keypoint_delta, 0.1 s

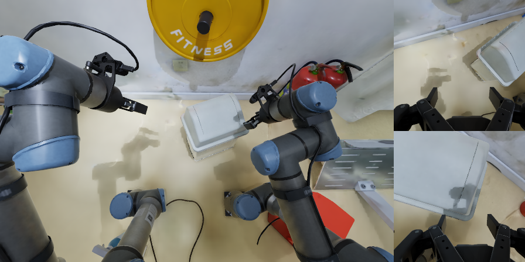R 248 580 291, -15 95 28, 77 -6 64, 72. L -213 448 267, 14 93 33, 95 -4 -30, 88. Camera 1022, 1 93 37, 100 -1 0

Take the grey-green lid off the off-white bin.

R469491508520505465474507485 L507566505515495474527505503
